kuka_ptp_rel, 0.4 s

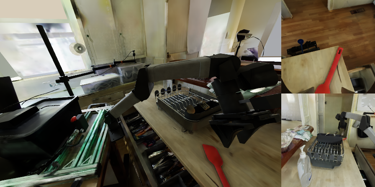R joints -45 142 147 -75 36 54, 322 -417 162, -21 -61 -76, -96 28 3, 56. Camera 3 -467 452, 37 82 -43, 89 -45 -11

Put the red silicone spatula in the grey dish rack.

PTP_REL {A1 0.04, A2 -0.62, A3 -0.93, A4 0.62, A5 0.31, A6 0.12}
GRIP(55.4)
